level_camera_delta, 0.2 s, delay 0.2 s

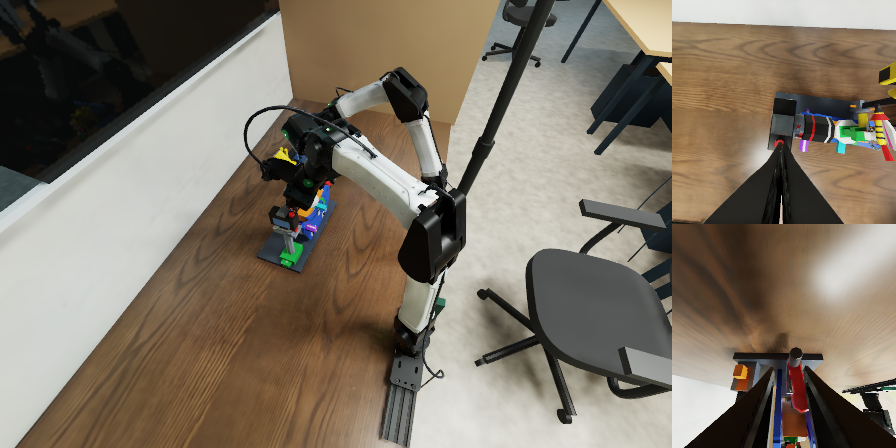R -30 728 781, -17 87 -47, 94 1 -33, 31. L -109 527 476, -48 87 12, 26 1 97, 0. Camera 782, 0 79 62, 100 0 0

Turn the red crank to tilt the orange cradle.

R504517489499504499499 L500500500
